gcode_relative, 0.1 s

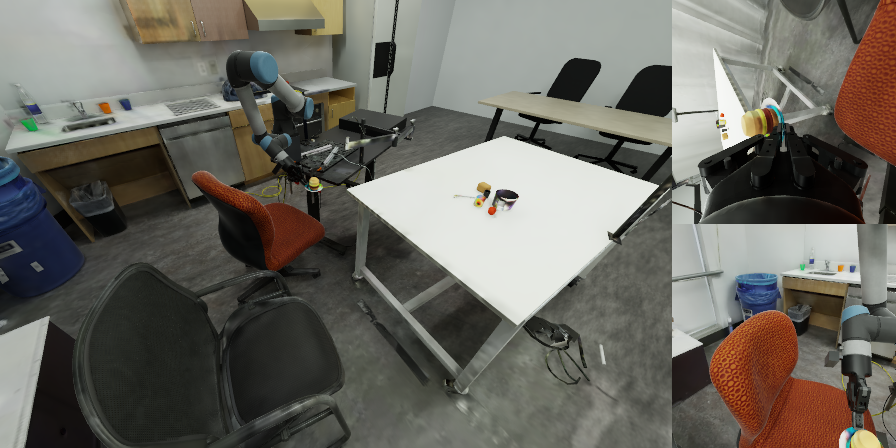R 463 -93 841, 65 42 -64, -54 -35 -77, 5. Camera 1599 -573 1545, -66 40 -63, 52 86 0

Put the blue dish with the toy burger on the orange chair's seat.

G91 G1 X-12.5 Y-19.1 Z-12.0 A0.0 B0.0 C0.0 S0.1
